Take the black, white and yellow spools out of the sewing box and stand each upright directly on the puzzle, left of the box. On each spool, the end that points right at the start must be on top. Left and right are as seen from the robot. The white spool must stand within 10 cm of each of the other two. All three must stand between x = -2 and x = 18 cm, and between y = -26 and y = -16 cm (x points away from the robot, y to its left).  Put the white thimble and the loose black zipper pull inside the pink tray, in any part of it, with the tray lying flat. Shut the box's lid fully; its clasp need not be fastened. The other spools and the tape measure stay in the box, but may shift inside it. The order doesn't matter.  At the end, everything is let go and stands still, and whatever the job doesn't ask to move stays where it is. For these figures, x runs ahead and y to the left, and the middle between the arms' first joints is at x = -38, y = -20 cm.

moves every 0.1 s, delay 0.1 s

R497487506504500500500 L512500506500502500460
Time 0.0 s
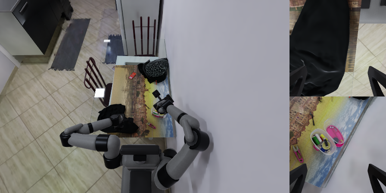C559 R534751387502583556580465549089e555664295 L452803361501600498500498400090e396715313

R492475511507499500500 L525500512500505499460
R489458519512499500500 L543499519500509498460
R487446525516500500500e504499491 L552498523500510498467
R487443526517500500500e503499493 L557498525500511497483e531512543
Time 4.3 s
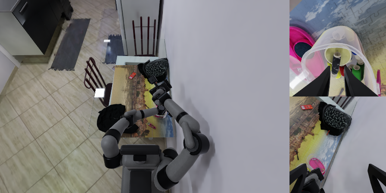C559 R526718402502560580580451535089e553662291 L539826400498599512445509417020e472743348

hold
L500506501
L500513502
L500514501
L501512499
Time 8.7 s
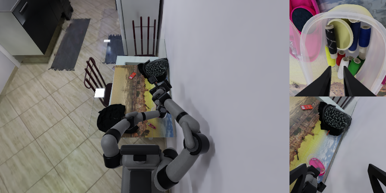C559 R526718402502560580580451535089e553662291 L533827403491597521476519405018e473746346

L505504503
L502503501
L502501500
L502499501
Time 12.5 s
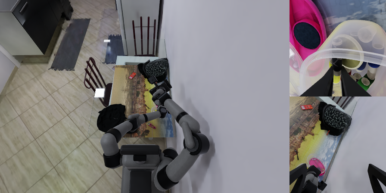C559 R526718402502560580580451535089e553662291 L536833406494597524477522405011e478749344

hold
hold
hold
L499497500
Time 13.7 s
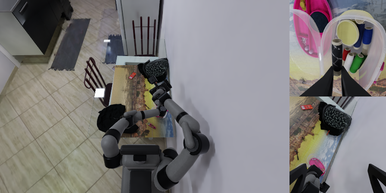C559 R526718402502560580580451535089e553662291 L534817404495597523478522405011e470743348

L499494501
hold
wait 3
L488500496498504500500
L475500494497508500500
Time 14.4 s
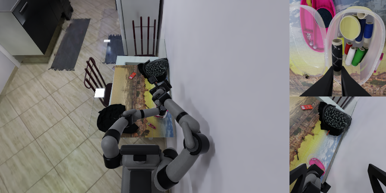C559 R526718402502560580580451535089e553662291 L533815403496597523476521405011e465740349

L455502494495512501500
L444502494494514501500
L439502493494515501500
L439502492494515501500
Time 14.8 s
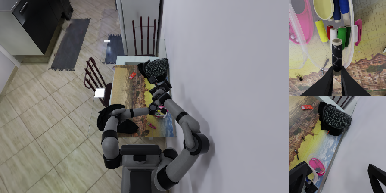C559 R526718402502560580580451535089e553662291 L515816399500599515456513411011e446737349

L441505492493515501500
L442508492493515500500
L447519492493516500500
L452527493494516500500
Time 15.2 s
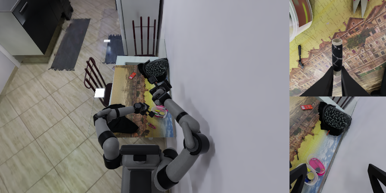C559 R526718402502560580580451535089e553662291 L492820395502600503436503423011e428733344

L464528496496512501500
L475526495498509501500
L488520499502505502500
L497515501505502504500
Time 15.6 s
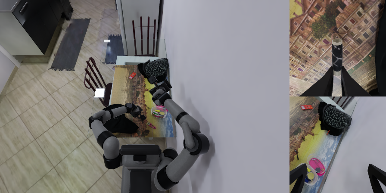C559 R526718402502560580580451535089e553662291 L481831393500600499426499433011e423734341

L501512502507501505500
L505510502508501505500
L506506502505501502514
L508501501502502499511
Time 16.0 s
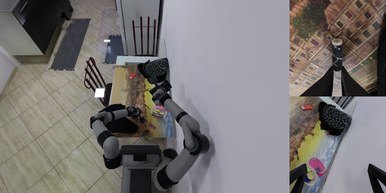C559 R526718402502560580580451535089e553662291 L479836393492599506426498432016e424735341

L505498502501501499506
L504498503
L504498503
L504498502
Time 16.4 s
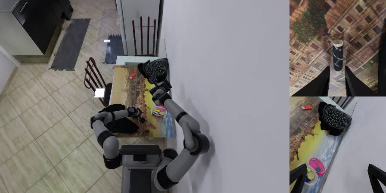C559 R526718402502560580580451535089e553662291 L480836393492599507426498433022e425736342

L506498498506501504500
L507498496511501509500
L514500488514501513500
L515499488518501516500
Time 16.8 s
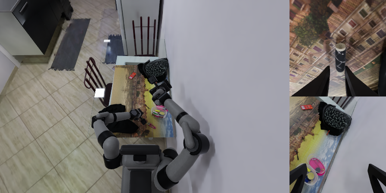C559 R526718402502560580580451535089e553662291 L481836392481596521426500432022e429736343

L515499489516501514500
L514499492512501510500
L507498498507500505495
L502499501502500502495
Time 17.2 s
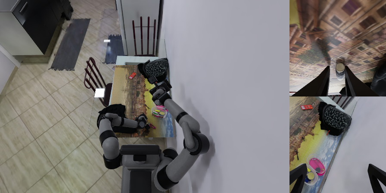C559 R526718402502560580580451535089e553662291 L487836387468587538425501434020e437739345

L499500501500499501495
L496500501500499501495
L497500500500499501495
L498500500500499500495
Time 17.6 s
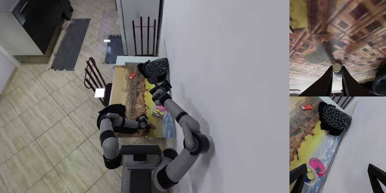C559 R526718402502560580580451535089e553662291 L487836388467587538425500434012e438739345

L498500500500500500495
L499500500500500500495
L500500501500500500495
L500500501500500500495
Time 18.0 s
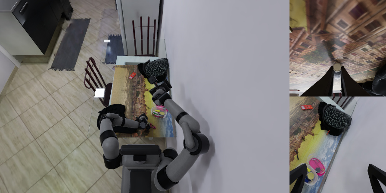C559 R526718402502560580580451535089e553662291 L487836388467587537425500434011e438739345

L502493501498499496508
L503487501497497493500
L505486504493493485500
L507489505490491479500
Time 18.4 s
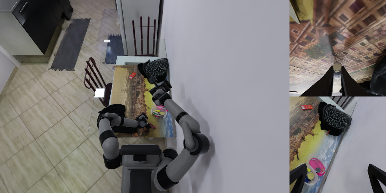C559 R526718402502560580580451535089e553662291 L489832388475592531428504430011e433738344

L504492504489490477500
L503497499487490478500
L505497498487490477500
L507494501488490477500
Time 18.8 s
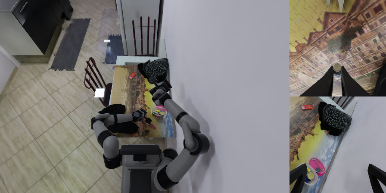C559 R526718402502560580580451535089e553662291 L492828390504599513442513420011e423739340

L507494501488491477500
L509496500488491477500
L510499501488490477500
L511501502487490477500
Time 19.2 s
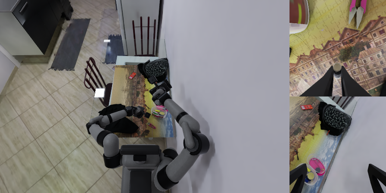C559 R526718402502560580580451535089e553662291 L497824391536593500458516411011e417745335

L510502504487490477500
L511502504488490476500
L512502503488490476500
L513502503487490476500
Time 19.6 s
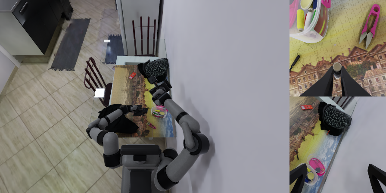C559 R526718402502560580580451535089e553662291 L500824394565576492476510403011e416754332

L514501503488490477500
L516498502489491478500
L511507500492495486500
L507515499495498492500
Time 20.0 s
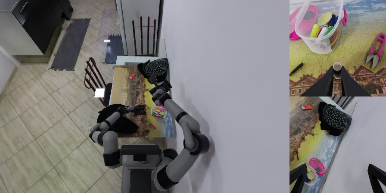C559 R526718402502560580580451535089e553662291 L505825396584554492490501400011e419762329

L505512499498499496500
L503508499
L500506499500500500522
L499506498499500501522
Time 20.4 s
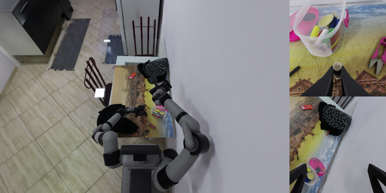C559 R526718402502560580580451535089e553662291 L506828396586551492491501400020e421766328

L500503498499500500513
hold
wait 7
L494490501
L488480501
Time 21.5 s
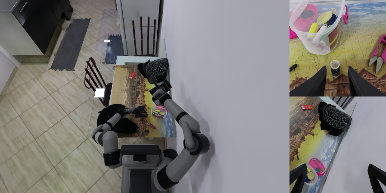C559 R526718402502560580580451535089e553662291 L506828395586550491491499400032e420764328

L488470501502502508500
L488466503505504517500
L496461506508506521500
L499463508509506524500
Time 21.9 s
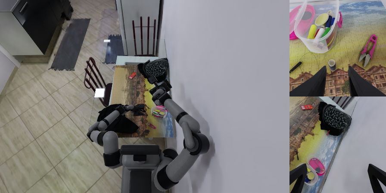C559 R526718402502560580580451535089e553662291 L503816395574566489485500401032e416755331

L509475507509507525495
L517484508509507525495
L530494508508508524492
L536502507508508524493
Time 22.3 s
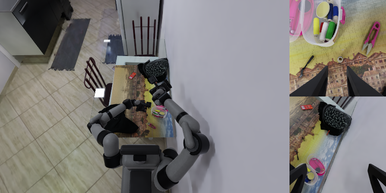C559 R526718402502560580580451535089e553662291 L507811398544589492475504403024e424742341

L538504508508508524500
L541503507508509524500
L542501510508508524500
L542502508508508524500
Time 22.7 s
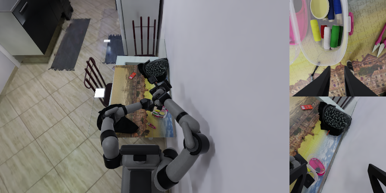C559 R526718402502560580580451535089e553662291 L520815401508600499465502406020e448738349

L534514504506507517500
L526525501504505510500
L511525500501502505500
L502519497
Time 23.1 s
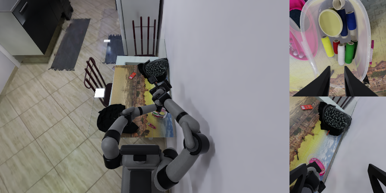C559 R526718402502560580580451535089e553662291 L529823402490599504459500409020e470737349

L502509500
L503506501
L503504501
L502502501
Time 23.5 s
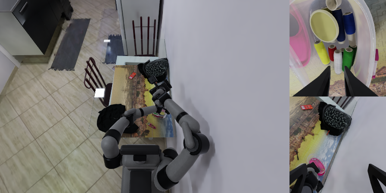C559 R526718402502560580580451535089e553662291 L529826402489599503459499409020e472739349

L502499502
L501499502
L501499502
L501499503
hold
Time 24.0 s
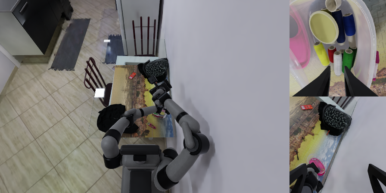C559 R526718402502560580580451535089e553662291 L529826402489599504459499409020e472740348

hold
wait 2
L500507499500499499500
L500513499500498500500
L500515497
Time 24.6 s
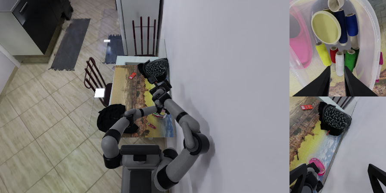C559 R526718402502560580580451535089e553662291 L528829403489599505459500409020e473741348

L502512498
L503509499
L501511498
L500508498
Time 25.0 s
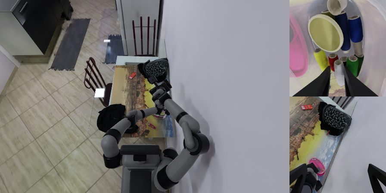C559 R526718402502560580580451535089e553662291 L529833403489599505459500409020e475743347

L500503498
L500502498499500499495
L500502498499499499495
L501501498500499499495
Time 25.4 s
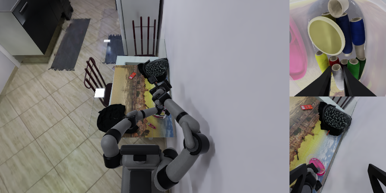C559 R526718402502560580580451535089e553662291 L529833403489599505459500409015e476743347

L500501498499500500495
L499501498499500500495
L499501499500499500495
L499501500500499500495
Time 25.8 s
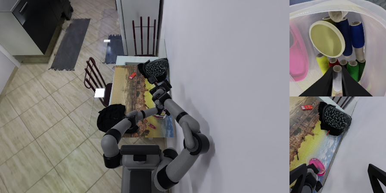C559 R526718402502560580580451535089e553662291 L530833402490599505459501409012e476743347

L499501499499500500495
L499501499499500500508
hold
hold
